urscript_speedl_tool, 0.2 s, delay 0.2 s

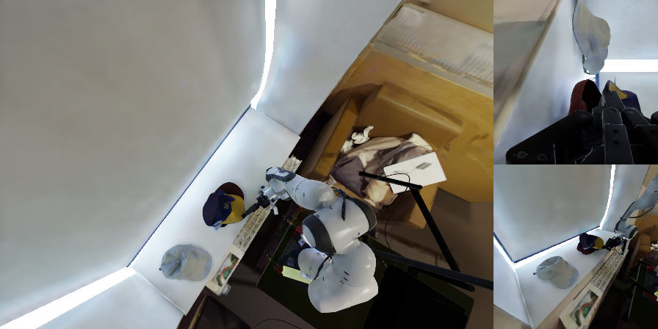R -19 1044 -51, -79 11 -60, -12 -99 -1, 0. Camera 1112, 0 97 23, 100 0 0

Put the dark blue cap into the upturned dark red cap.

speedl(in_tool([0.000, 0.000, 0.000, 0.00, 0.00, 0.00]), a=5)
rq_move(255)
